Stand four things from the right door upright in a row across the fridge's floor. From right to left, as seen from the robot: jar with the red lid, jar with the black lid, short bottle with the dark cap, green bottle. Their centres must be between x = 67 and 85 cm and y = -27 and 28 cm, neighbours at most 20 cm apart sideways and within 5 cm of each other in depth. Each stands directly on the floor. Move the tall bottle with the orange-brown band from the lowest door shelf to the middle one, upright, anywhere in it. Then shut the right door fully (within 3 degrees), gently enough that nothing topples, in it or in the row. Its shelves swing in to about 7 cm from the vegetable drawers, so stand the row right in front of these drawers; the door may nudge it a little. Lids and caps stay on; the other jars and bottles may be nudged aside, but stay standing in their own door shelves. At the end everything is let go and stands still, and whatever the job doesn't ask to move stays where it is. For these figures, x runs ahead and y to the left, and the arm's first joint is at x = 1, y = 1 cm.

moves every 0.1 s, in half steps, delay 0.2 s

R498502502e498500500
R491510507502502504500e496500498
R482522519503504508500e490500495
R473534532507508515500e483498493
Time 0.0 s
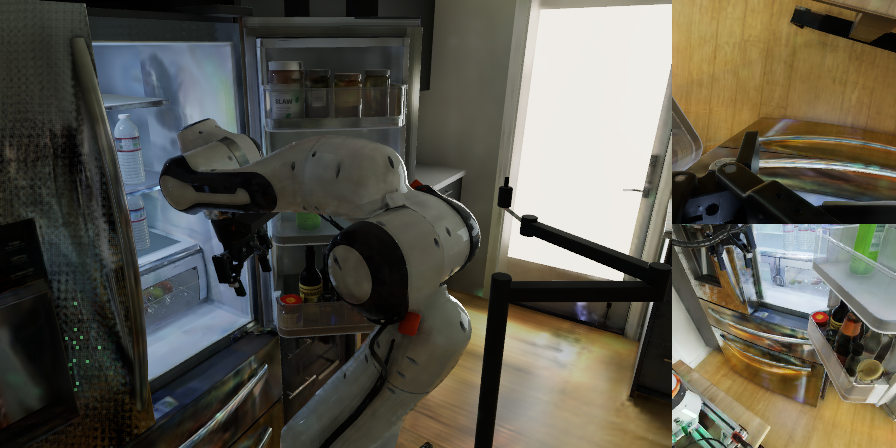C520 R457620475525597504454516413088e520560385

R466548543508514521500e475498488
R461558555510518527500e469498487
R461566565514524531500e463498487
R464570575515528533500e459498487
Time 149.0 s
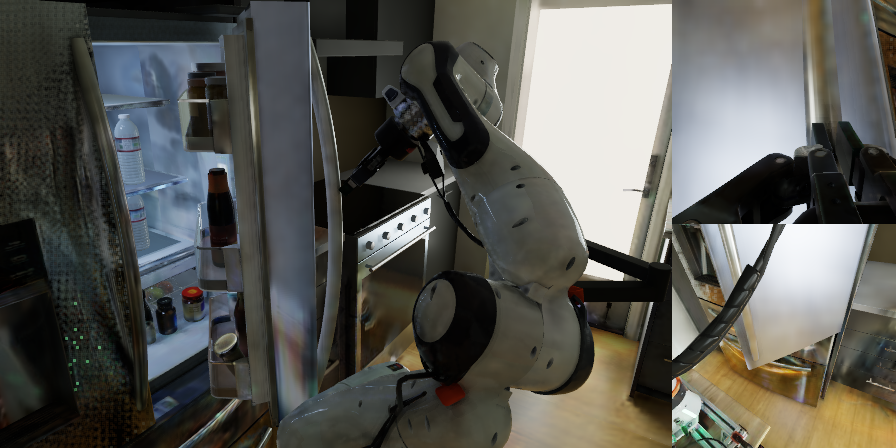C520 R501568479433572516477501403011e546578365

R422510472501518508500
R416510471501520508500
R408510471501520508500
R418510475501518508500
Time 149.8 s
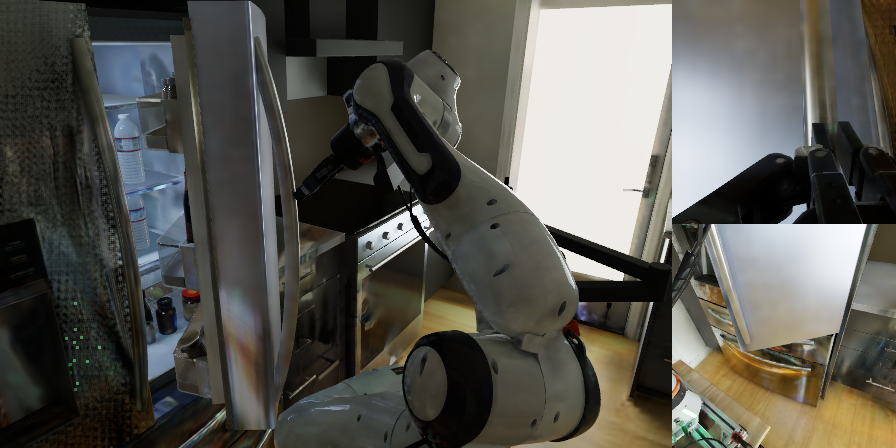C520 R479567468430568524468501405011e542585352

R409512487503522508500
R422512492502520506500
R414512493501520508500
R410514497503522508500
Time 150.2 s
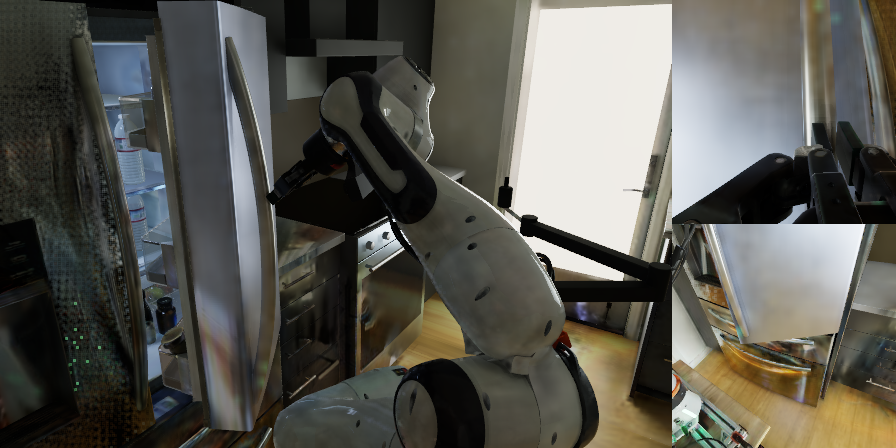C520 R467567465430565530462501408011e539588347

R422514502504520506500
R415514503504520506500
R411514505504522506500
R425514508504520506500
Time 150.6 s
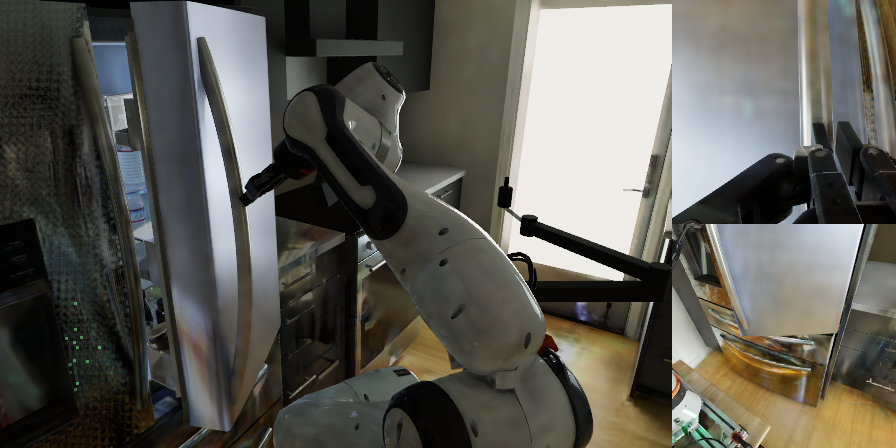C520 R455567463430563534456501410011e536590344

R421514512504522506500
R416514515504522506500
R430516518504522506500
R422516524504522506500
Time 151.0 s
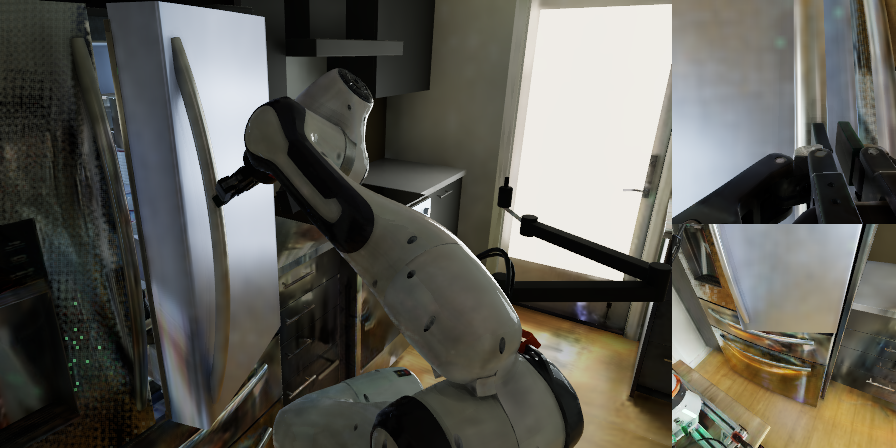C520 R443567461430560539451501413011e533590342

R417516531504522504500
R439516533502520502500
R440516543502520502500
R440514549502522504500
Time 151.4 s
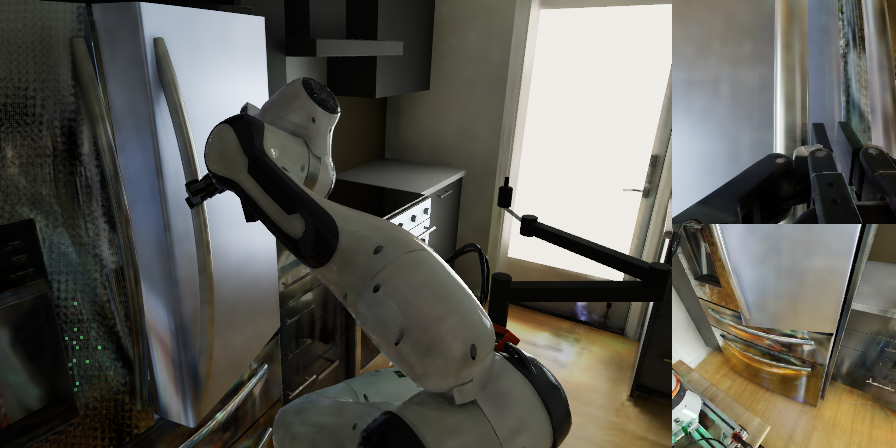C520 R431567460431557544446501416011e529589341

R438512547502520504500
R440512543502520504500
R446510542502518502500
R450510542502516502500
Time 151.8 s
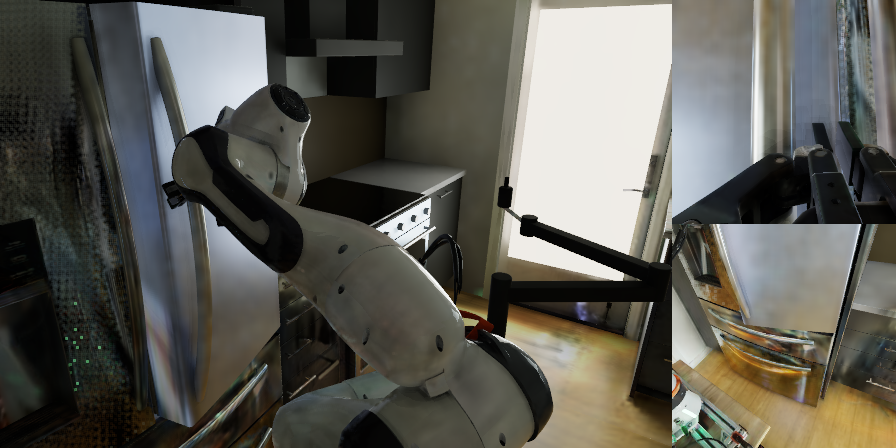C520 R423568462432555549441500419011e525587341

R459510541502514500500
R465510539502514500500
R473510540500512500500
R477508540500510500500
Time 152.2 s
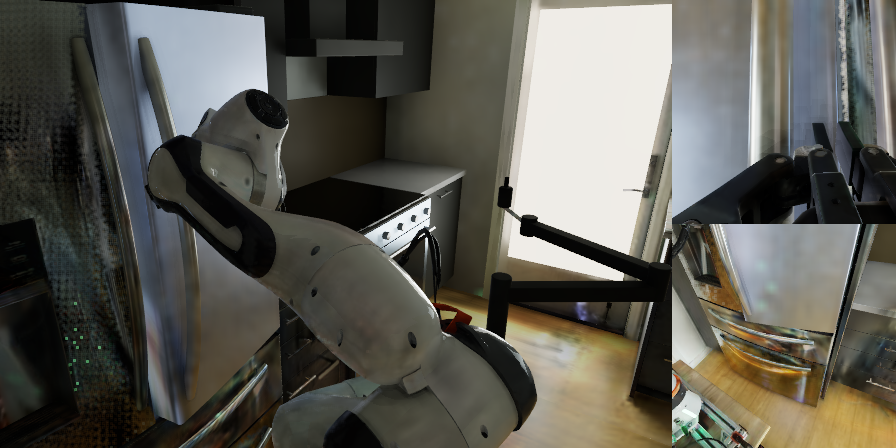C520 R416568463434554552438501421011e521586341

R479508542500510500500
R480508545500508500500
R480508547500510500500
R480508549500510500500
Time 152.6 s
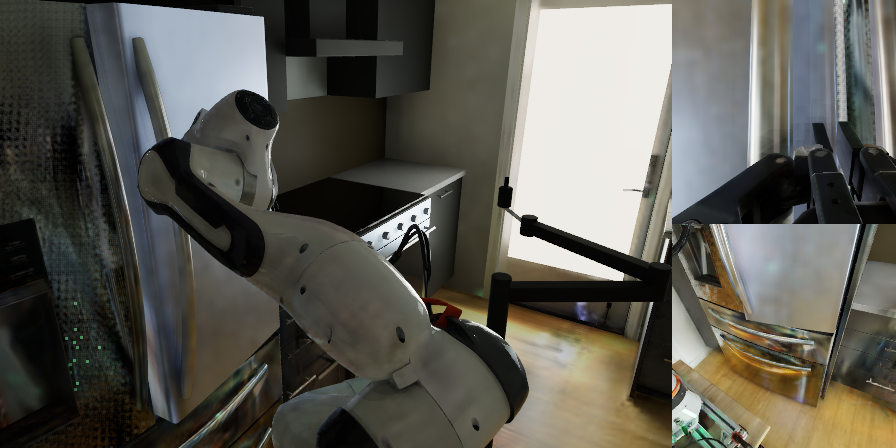C520 R414568464434553553438501422011e520584342

R486508547500510500500
R490508545500510500500
R494508544500510500500
R495508542502510500500
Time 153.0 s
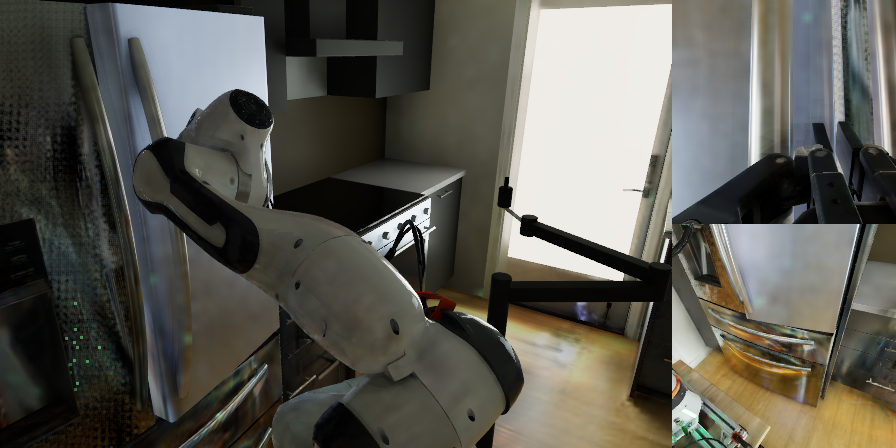C520 R412568464434554553438500422011e519583343

R514504527502510500515
R529500512502510500515
R556496497502510498537
R583490489502510498528
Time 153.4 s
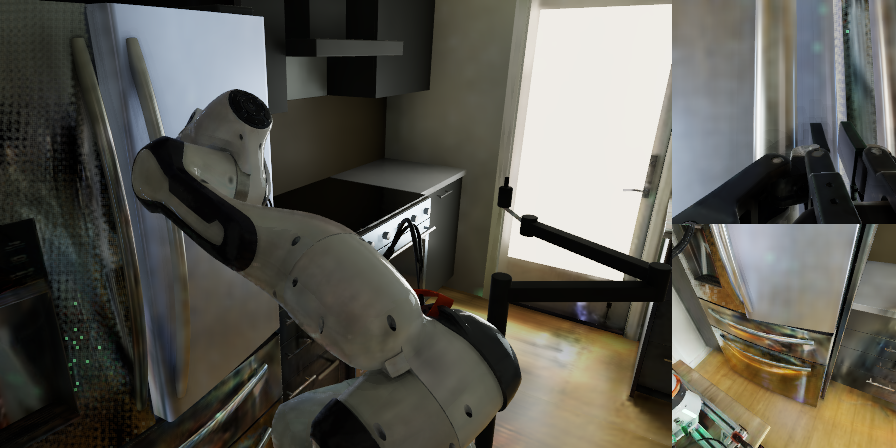C520 R411568464434553553438500422018e518583343

R589490487502510498524
R597492486502512498540
R595496492502512498532
R500500500500500500523
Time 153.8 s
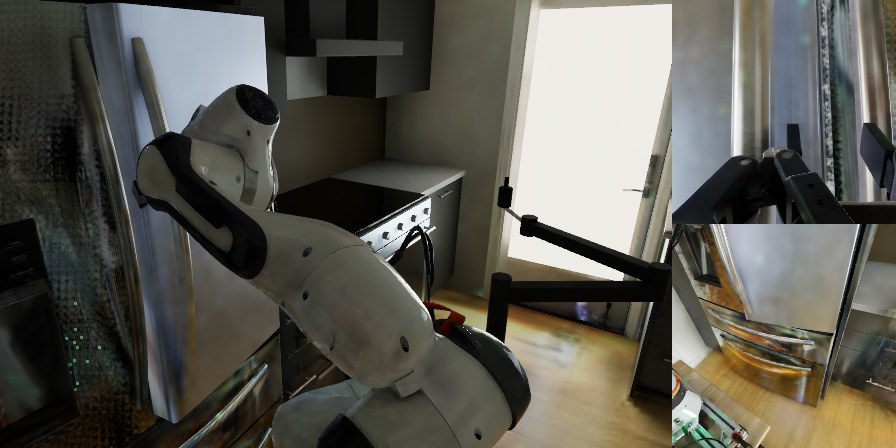C520 R414565460433553551439499421046e520586341

R500500500500500500515
R495502510500500500506
R499502512
R499502512
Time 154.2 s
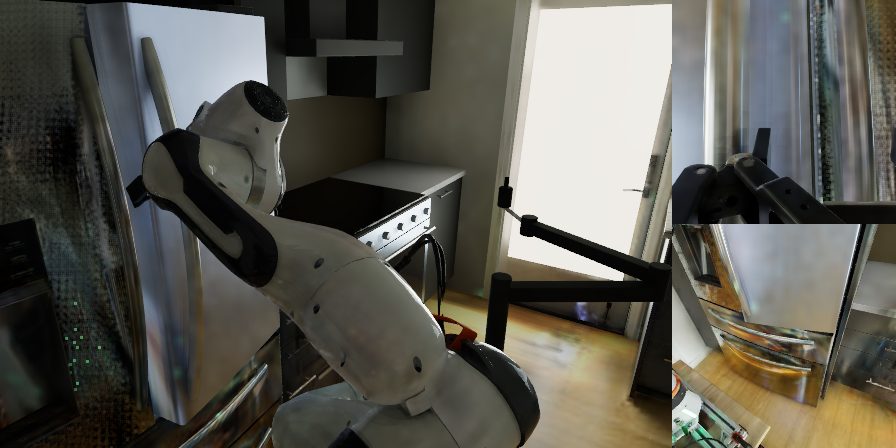C520 R416564456432553551440499420074e521589339

R499502512
R510502505500502500467
R520502496500502500467
R542502479500502500460
R561502463500502500461
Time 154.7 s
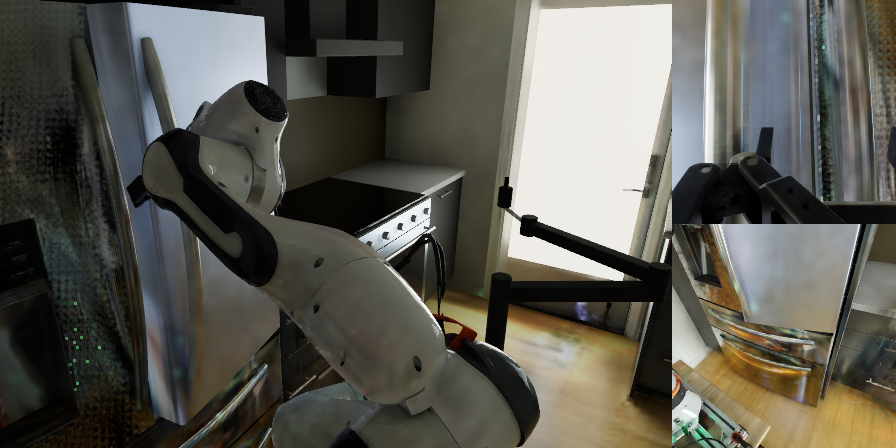C520 R416564456432553551440498420066e522589339

R579504444500502498460
R594508433502502496470
R576516448502502496479
R580522474502498498481
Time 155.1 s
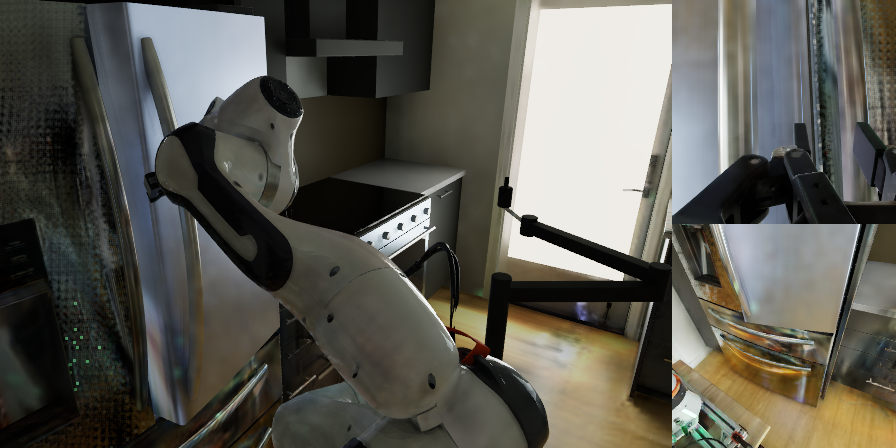C520 R422561453431552550440497420028e523592337

R588530503504494500491
R573532512502494498493
R566534533504490498500
R558534547504488498500
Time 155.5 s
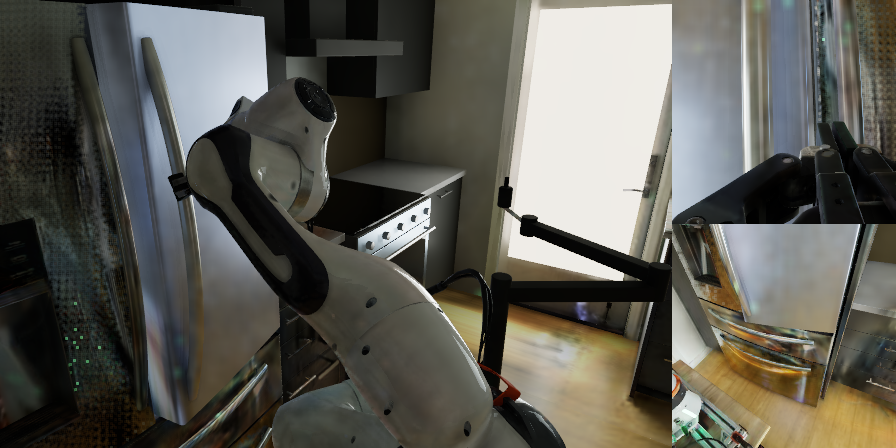C520 R432560450429549551441497420005e528599334

R552530552506488498500
R551528564508488501490
R548526574508486503495
R541524569508486501496
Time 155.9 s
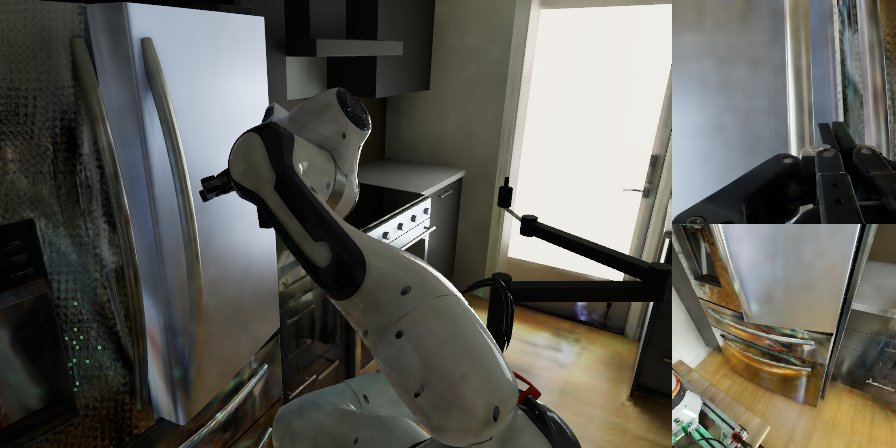C520 R441563456426547547445497417004e532599336

R534524577508486503500
R527524582508484503500
R520522572508486501500
R488520571506488500500
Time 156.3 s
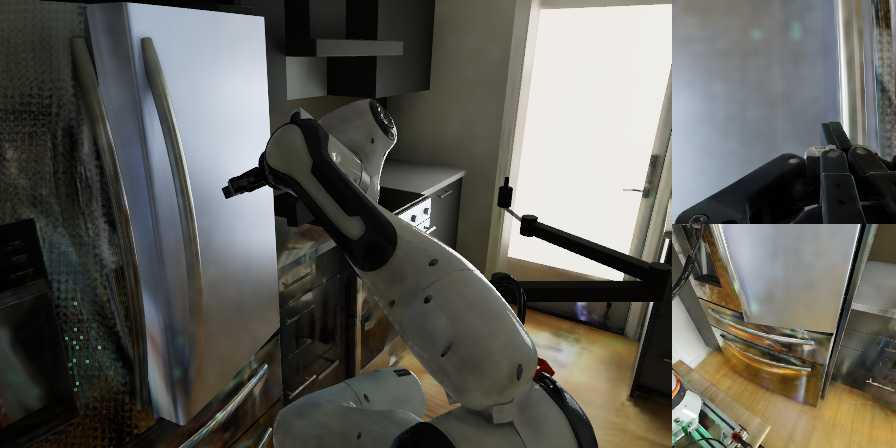C520 R448564467421543544450498413000e537595340

R462514567506490498500
R458510551504492498500
R448504542502494498500
R447498536
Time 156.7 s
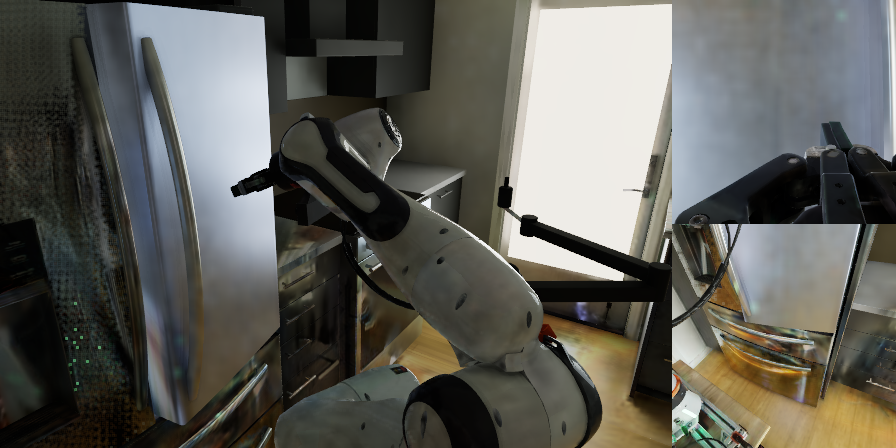C520 R448567477419541541454499411000e541589348

R447496530
R452496522e499468538
R456498519e499474532
R463496513
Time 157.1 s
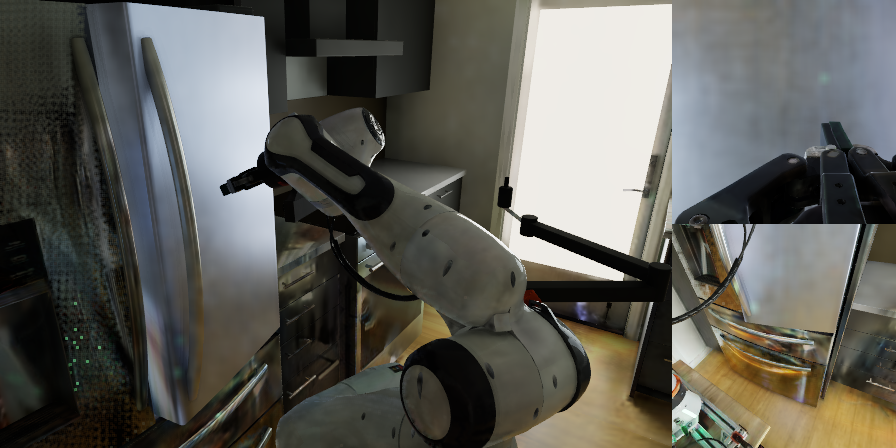C520 R441568482418541540455499411000e541582354

R467496511
R471496510
R473496508
R473496508
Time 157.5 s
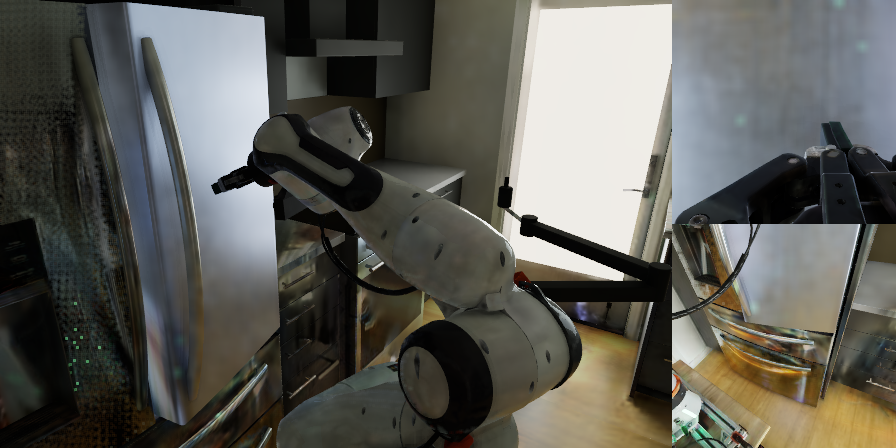C520 R437568484418542540456499410000e540579358

R473498508
R478498504
R484498503
R488496499
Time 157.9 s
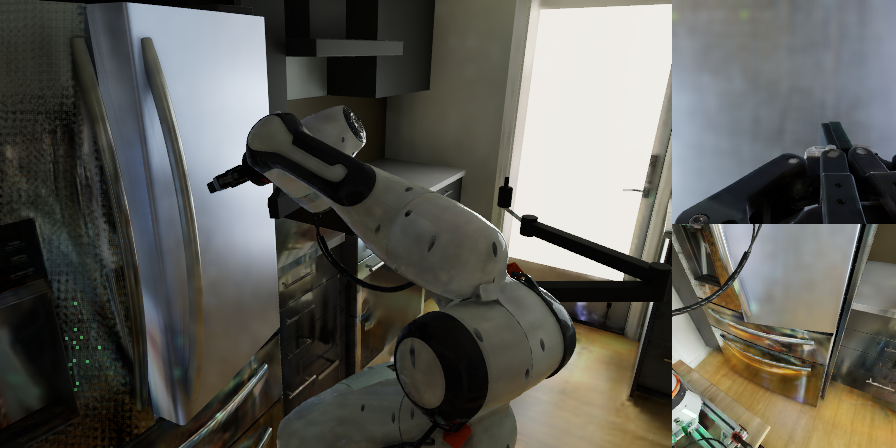C520 R434568486418542540455499410000e539577359

R490496499
R490496497
R490498497
R492498497
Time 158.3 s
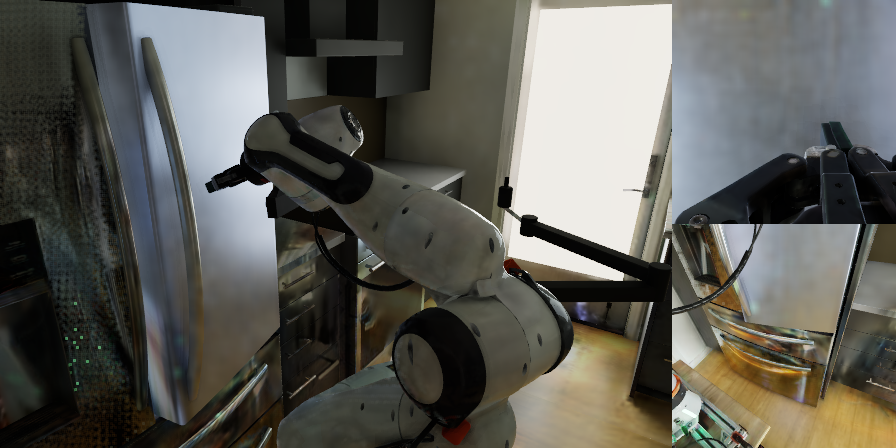C520 R434567486418542540455499410000e539577360

R494500500
hold
hold
hold
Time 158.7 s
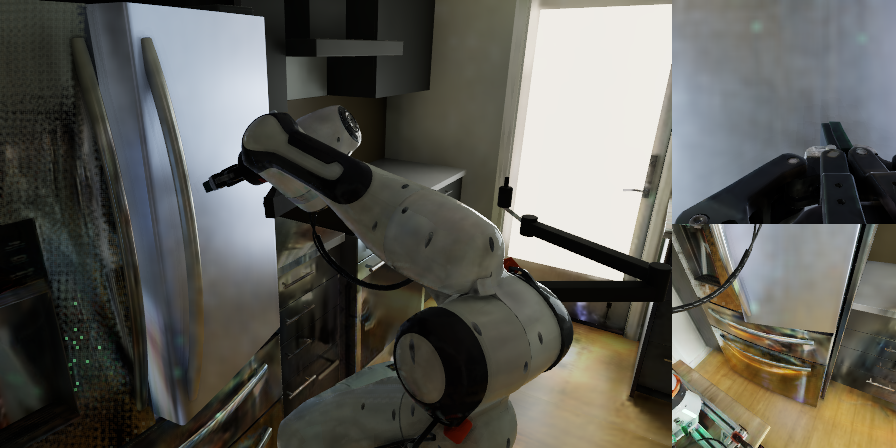C520 R432567486418541540456499410000e539577361

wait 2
R494500500
R486500501
R478500502502498500500
R474500504
